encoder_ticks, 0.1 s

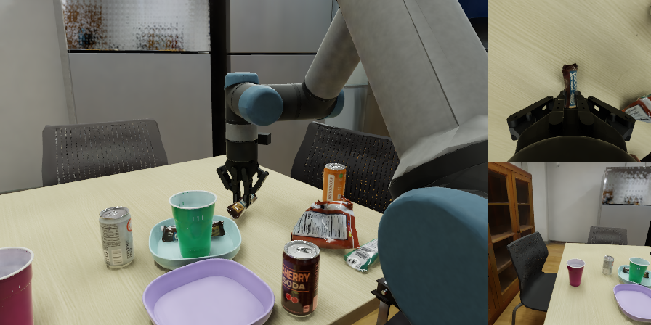R joints -204 -50 96 -136 -90 40, 644 -144 47, 0 0 -100, -90 -43 0, 15. Camera 17 401 389, 72 -63 -28, -66 -75 0
-277,1484,3138,499,1024,2507,15

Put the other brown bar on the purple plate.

-293,1325,3276,521,1023,2370,0
